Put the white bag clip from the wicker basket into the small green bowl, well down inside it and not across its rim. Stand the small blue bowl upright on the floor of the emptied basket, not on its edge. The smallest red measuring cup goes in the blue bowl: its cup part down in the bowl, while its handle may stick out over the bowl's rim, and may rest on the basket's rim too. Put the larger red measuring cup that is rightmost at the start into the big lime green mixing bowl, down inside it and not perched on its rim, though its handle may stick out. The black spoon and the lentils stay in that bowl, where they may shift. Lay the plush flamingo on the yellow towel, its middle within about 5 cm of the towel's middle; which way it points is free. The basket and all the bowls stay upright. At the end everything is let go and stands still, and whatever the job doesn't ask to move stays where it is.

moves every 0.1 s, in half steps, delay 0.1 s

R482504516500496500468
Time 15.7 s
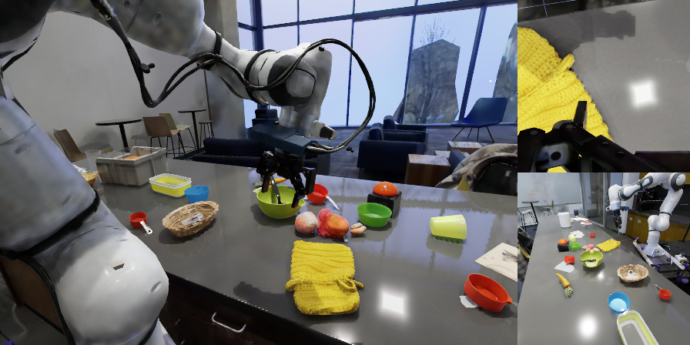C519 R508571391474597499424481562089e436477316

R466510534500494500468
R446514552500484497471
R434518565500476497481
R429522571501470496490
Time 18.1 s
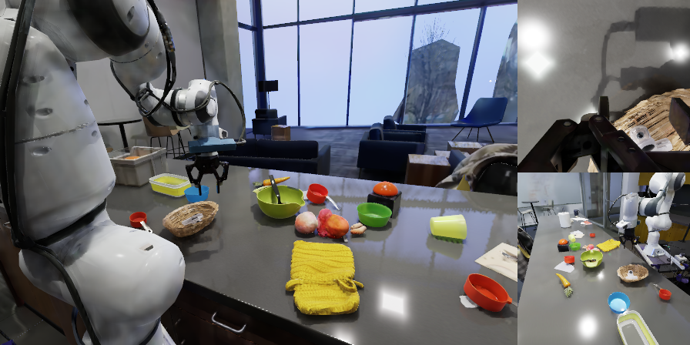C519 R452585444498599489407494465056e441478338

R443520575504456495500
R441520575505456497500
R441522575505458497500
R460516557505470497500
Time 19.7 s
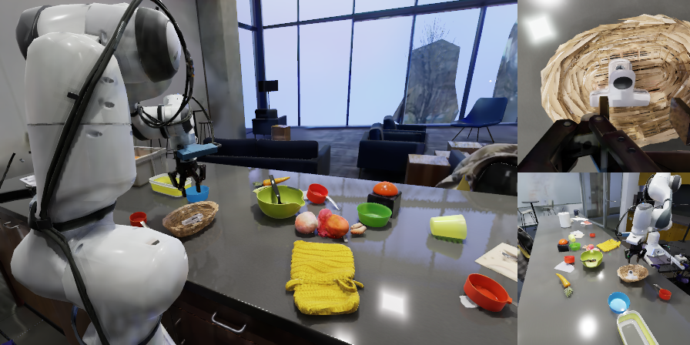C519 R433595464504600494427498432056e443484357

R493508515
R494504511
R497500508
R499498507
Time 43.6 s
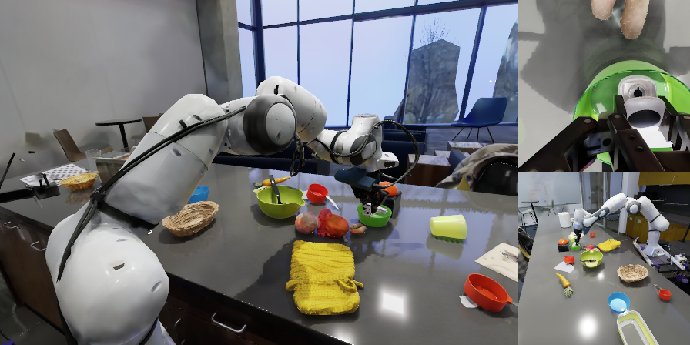C519 R595614452516598510447500585032e493520374

R512528507
R514530508
R514530508
R514530508
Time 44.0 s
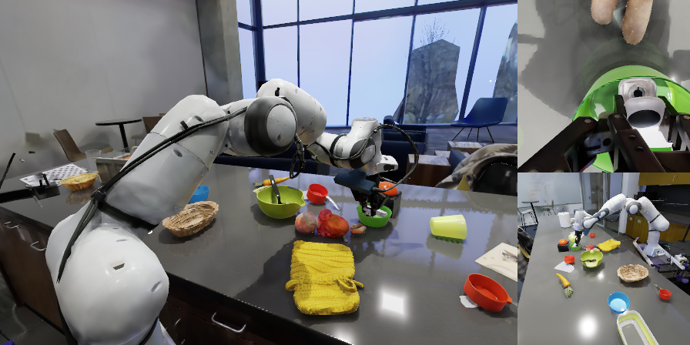C519 R595617452516598510447500585032e493521374

R513526510
R513520510
R513516510
R514512508
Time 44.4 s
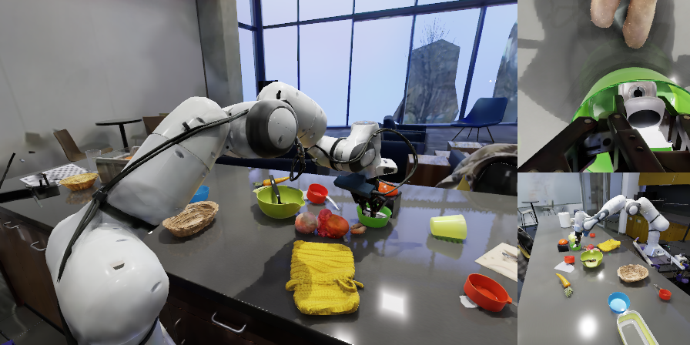C519 R595619452516598510447500585032e493522374

R514510508
R514510508
R514510508
R512510507
R511506506
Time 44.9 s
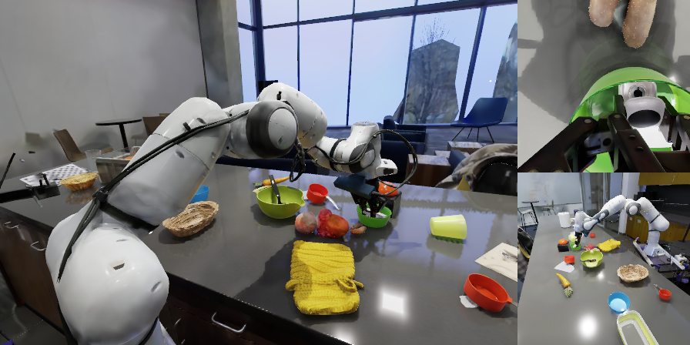C519 R596620453516598511447500584032e494523375

R509502505
R509498505
R505498504
hold
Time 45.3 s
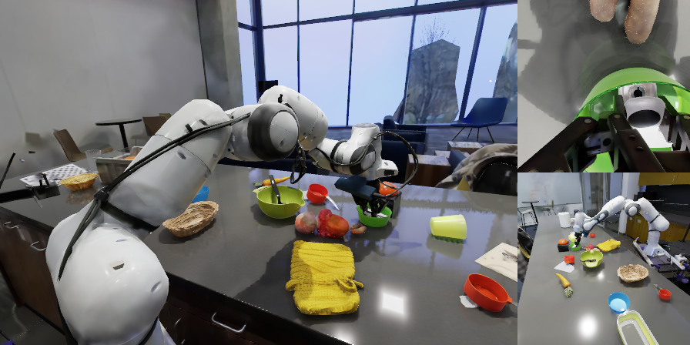C519 R597621453517598512446499584032e494524375

hold
hold
hold
hold
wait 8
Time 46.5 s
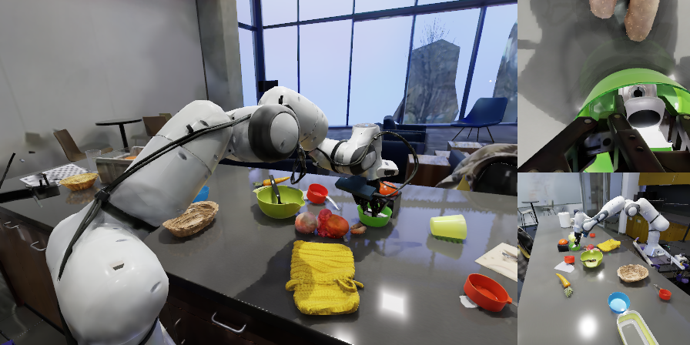C519 R597621453517598511446499584032e494524375

R498498499498500499514
R498498499498500499510
R498498499498500499510
hold
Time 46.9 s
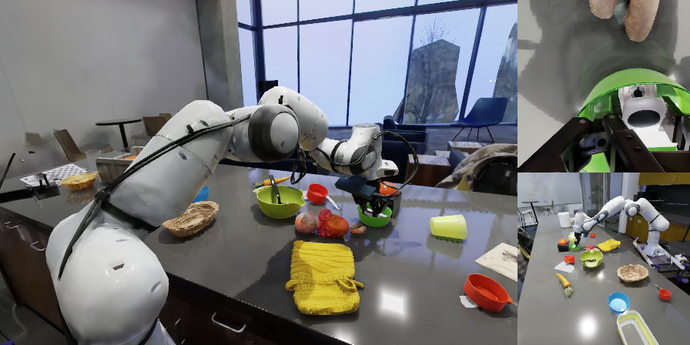C519 R597621453517598511446499584043e494524375

hold
hold
hold
hold
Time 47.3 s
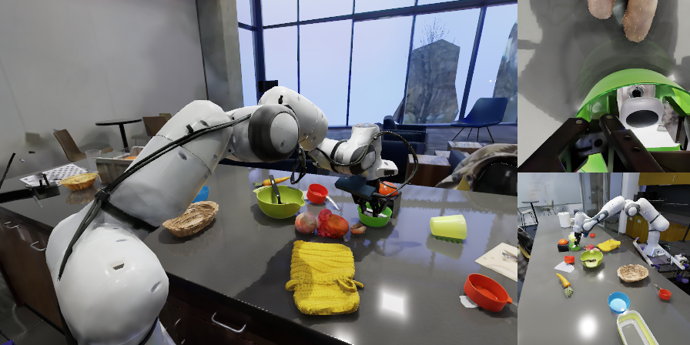C519 R597621454517598511446499584042e494524375

R501498496
R502498497
R501498496
R498474493
R492448491
R484424488499504502500
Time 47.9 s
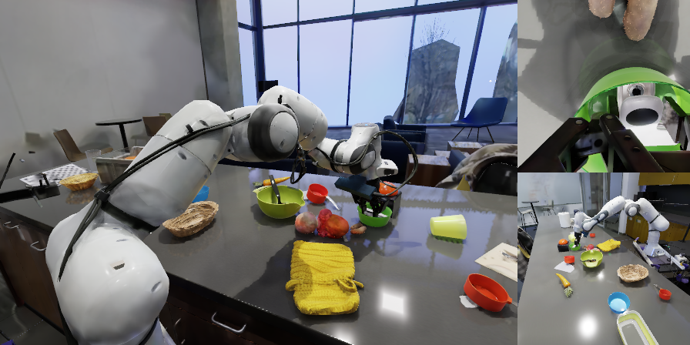C519 R597619454518598511446500584042e494523375

R477410484498508503500
R465408480496520505500
R456412478495532509500
R443422475494544511500
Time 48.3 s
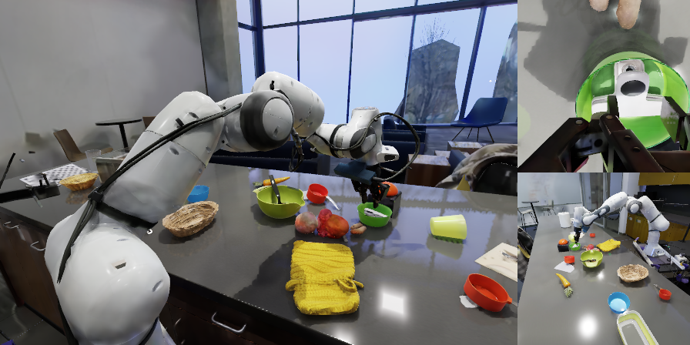C519 R595605452516598509452500588042e490517373

R436430475494550511500
R427444473494552511500
R417454473496554512500
R408470471496554512500
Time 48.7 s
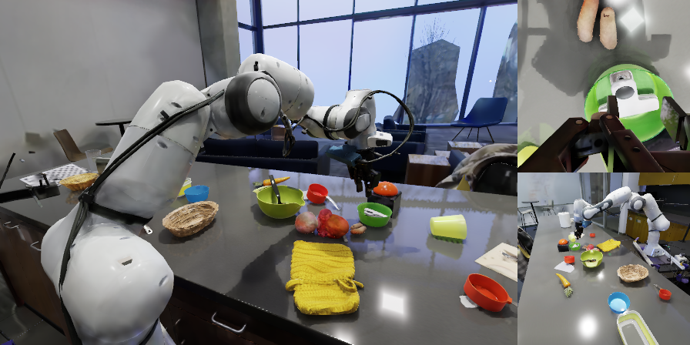C519 R586594450512599504475500597042e485509372

R404480470497554513500
R400492469497554513500
R397500470499554514500
R422502477500540510500
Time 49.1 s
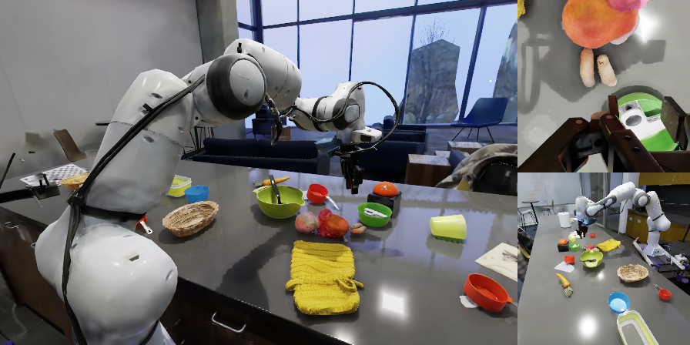C519 R573591447506600499501501600042e478503370

R426506480503536510500
R432506482504532508500
R436508485504530508500
R448506492505524507500
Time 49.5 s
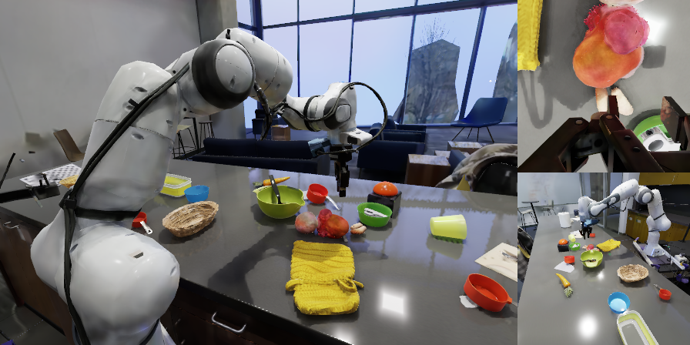C519 R564592443502600497517502599042e474498368

R456508498506518505500
R463512502506512502500
R469514504507510501500
R472514506507508501500
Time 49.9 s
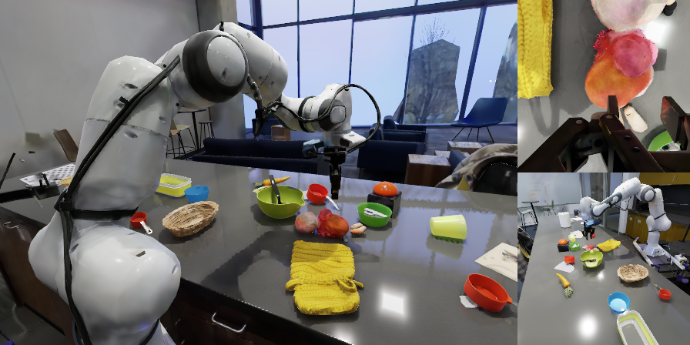C519 R559594442500600497523503597042e472496366

R475512506507508501500
R477510507507508501500
R478510508508508499500
R481508508508506499500
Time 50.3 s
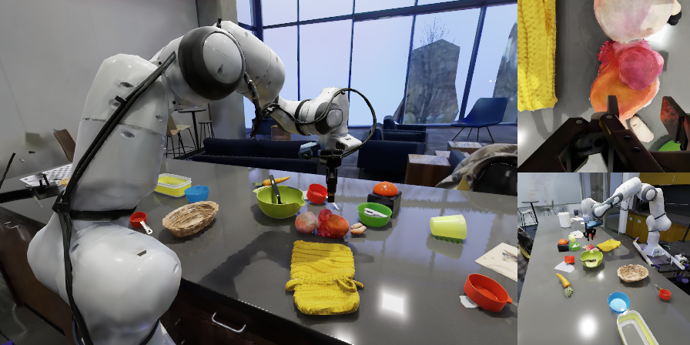C519 R556595441499600497525503597042e471495366

R485506509508506499500
R490502510507504501500
R493500512506504499500
R496498515506504499500
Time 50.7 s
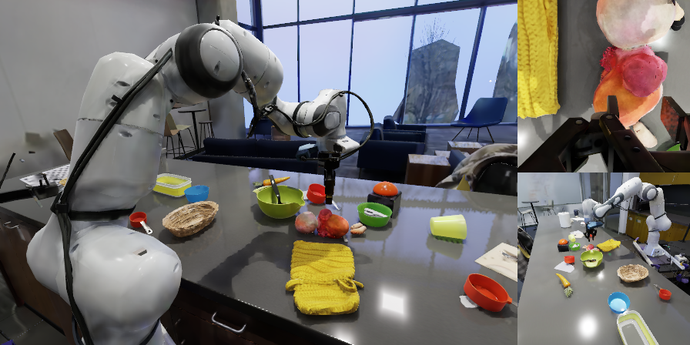C519 R555596440499600497526503597042e470494365

R496498515506504499500
R496498515506504499500
R499498512506502499500
R498500509
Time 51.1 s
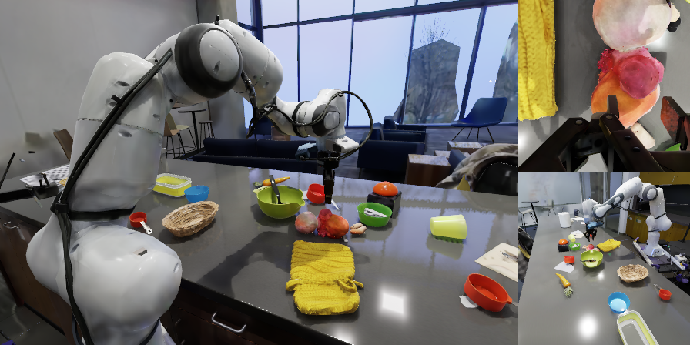C519 R555596442499600499527502596042e470494365

hold
hold
hold
hold
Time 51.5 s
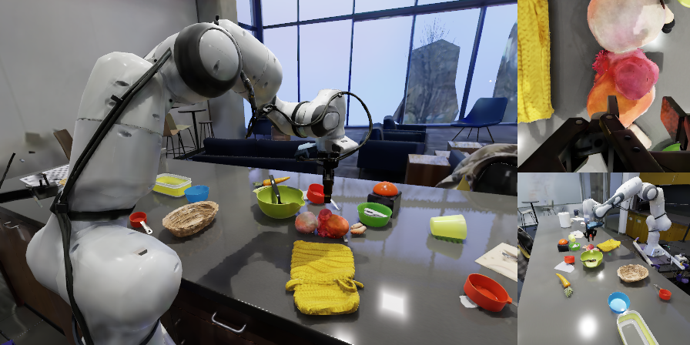C519 R554596442499600500527500596042e469494365

hold
R497516500500502500540
R496534502500504500540
R496548502500506500540
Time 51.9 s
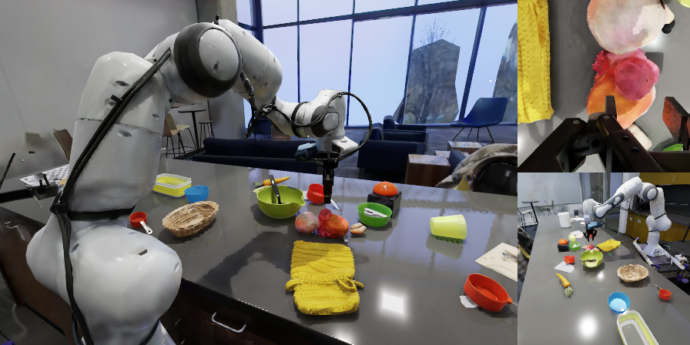C519 R554597442499600500528500596055e469494365

R498558503500506500534
R502564504500506500525
R505566507498504499516
R507568508498502499507
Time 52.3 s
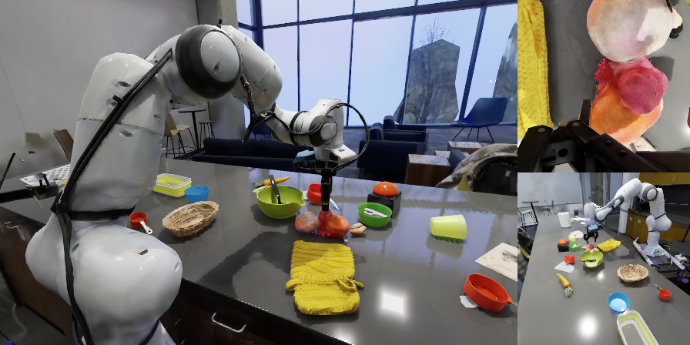C519 R553605441499600500531500595089e470495366

R505566509
R505564509
R505556509
R505550509
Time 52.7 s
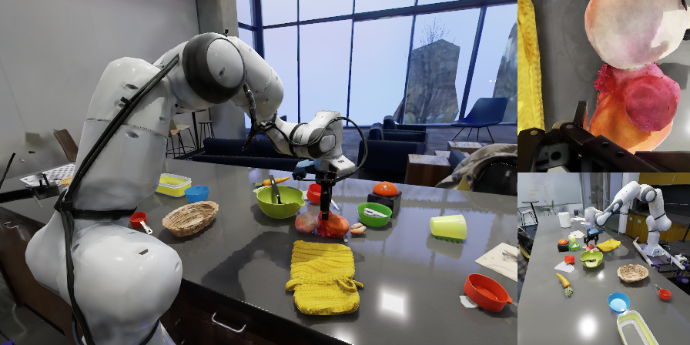C519 R553613441500600500531500595089e471497369

R504536511
R504530511
R504528511
R504528511
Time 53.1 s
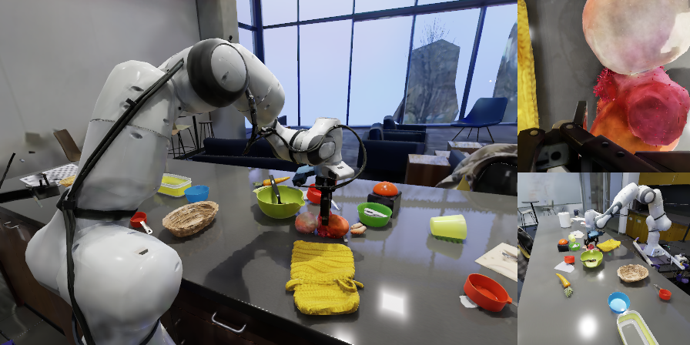C519 R553616441500600500532500595089e472499370

R503532510
R503532510
R503530510
R504524511
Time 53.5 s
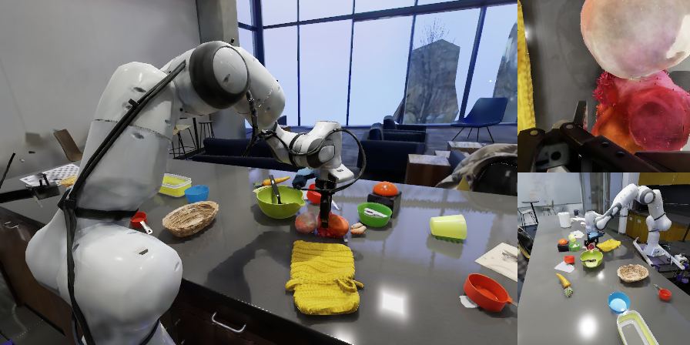C519 R553619441501600500532500595089e472499371

R504518511
R504514511
R504512511
R504512511
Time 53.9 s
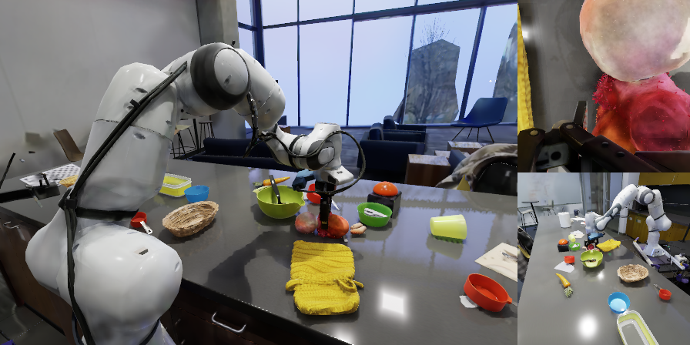C519 R553620441501600500532500595089e472500372

R505512509
R508510506
R509504505
R509500502
